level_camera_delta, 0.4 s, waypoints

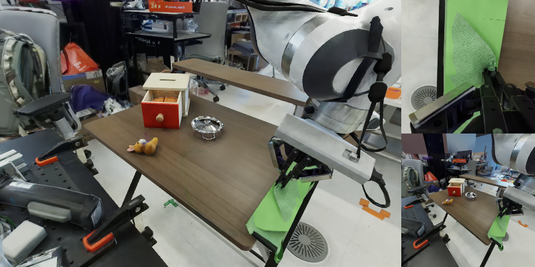R 189 339 356, -19 97 12, -82 -23 52, 9. Camera 377, 1 54 84, 100 -3 0

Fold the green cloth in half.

R465450526493500489491
